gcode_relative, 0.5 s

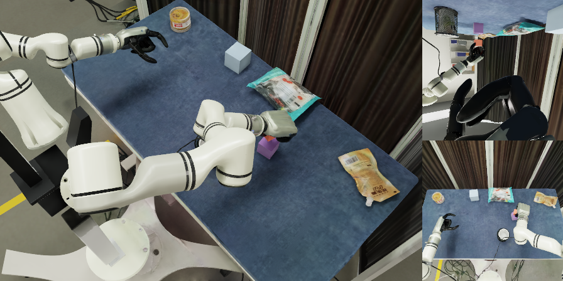R 513 -190 105, 11 49 -87, 97 -24 -1, 29, tips -26 99 111, -46 125 134, -44 80 83, -55 83 62, -71 78 52. L 421 216 199, 41 -90 -14, 91 42 -5, 70, tips 29 83 126, 49 141 139, 49 78 90, 57 81 65, 73 79 54. Camera -39 -554 1080, 35 40 -85, 74 -67 -1

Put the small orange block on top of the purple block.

T1 G91 G1 X-0.6 Y-2.2 Z-4.0 A-0.1 B0.0 C-0.2 S8.5
T2 G91 G1 X0.0 Y0.0 Z0.0 A0.0 B0.0 C0.0 S75.1
